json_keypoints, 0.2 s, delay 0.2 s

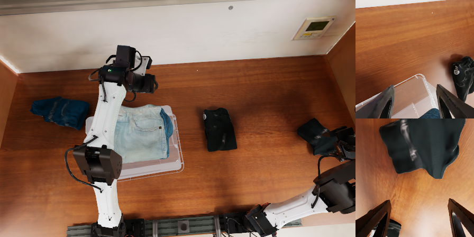R 258 -576 128, 31 14 -94, -90 -28 -33, 71. L 510 102 214, 35 -38 -86, -28 -91 29, 54. Camera 59 13 955, 38 -1 -92, -6 -100 -1
{"right": {"points": [221.2, -592.9, 240.6, 298.7, -563.2, 142.8, 217.2, -588.7, 112.4]}, "left": {"points": [468.9, 147.6, 317.1, 499.8, 67.9, 225.0, 520.8, 136.0, 203.3]}}

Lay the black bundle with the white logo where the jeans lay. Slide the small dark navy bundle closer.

{"right": {"points": [192.3, -637.9, 212.1, 273.6, -604.1, 118.4, 193.9, -634.5, 83.6]}, "left": {"points": [465.0, 75.9, 310.9, 491.0, 5.0, 210.3, 526.3, 70.6, 201.2]}}
